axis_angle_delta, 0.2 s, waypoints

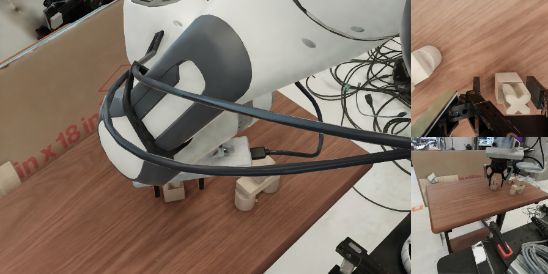R 581 -2 30, -1 -1 -100, 51 86 -1, 58. Camera 187 302 751, 47 -42 -78, -67 -74 0

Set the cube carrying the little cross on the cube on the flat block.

position: 1.1 0.1 -0.8; rotation: 0.66 -0.39 0.65 0.7; gripper: 5.8
